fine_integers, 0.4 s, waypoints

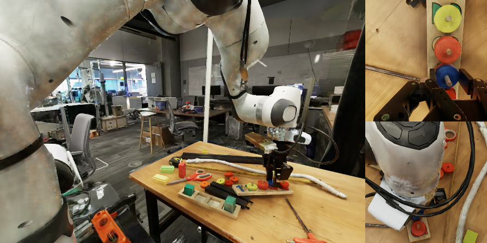R 658 -107 45, -7 3 -100, 58 81 -2, 35. Camera 62 -303 398, 63 75 -21, 76 -65 -3
65781,-10651,4502,-9409,-29181,-69,3536

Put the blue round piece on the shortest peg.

65041,-10633,5986,-9376,-29067,4,4
